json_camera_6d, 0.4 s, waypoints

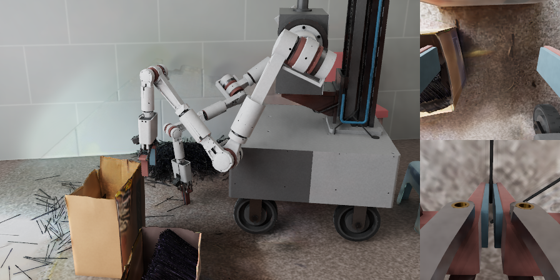R -100 261 2017, 11 91 40, -66 -23 71, 3. L -201 100 1545, -3 93 37, 17 -36 92, 78. Camera 953, 0 -94 -34
{"right": {"position": [-0.100, 0.261, 2.017], "rotation": [-0.740, 0.348, -0.576, -0.663, -0.233, 0.711], "gripper": 0.003}, "left": {"position": [-0.201, 0.100, 1.545], "rotation": [-0.985, -0.089, 0.148, 0.170, -0.356, 0.919], "gripper": 0.078}}

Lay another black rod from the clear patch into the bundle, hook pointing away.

{"right": {"position": [-0.098, 0.258, 2.014], "rotation": [-0.738, 0.352, -0.575, -0.665, -0.234, 0.710], "gripper": 0.001}, "left": {"position": [-0.201, 0.100, 1.545], "rotation": [-0.985, -0.089, 0.148, 0.170, -0.356, 0.919], "gripper": 0.078}}
